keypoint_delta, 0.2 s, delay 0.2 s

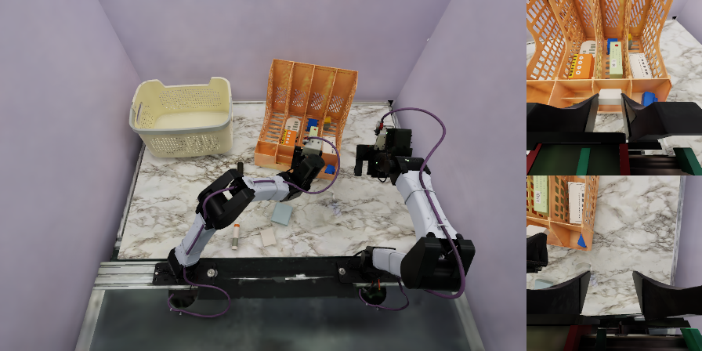R 362 785 482, 3 78 63, 100 0 -4, 85. L 162 848 575, 22 28 93, 97 1 -23, 45. Camera 944, 0 86 50, 100 0 0

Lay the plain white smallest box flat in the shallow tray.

R500500500495500500504500500 L503510508495499502507498499
